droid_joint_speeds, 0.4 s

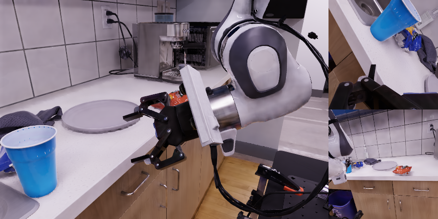R joints -20 1 25 -166 155 123 -45, 453 122 89, 82 44 -35, 54 -45 71, 87. Camera 177 443 317, 48 -80 -36, -86 -51 0

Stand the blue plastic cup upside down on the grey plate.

[0.00, 0.39, -0.01, 0.09, 0.04, -0.39, 0.39, 0.00]
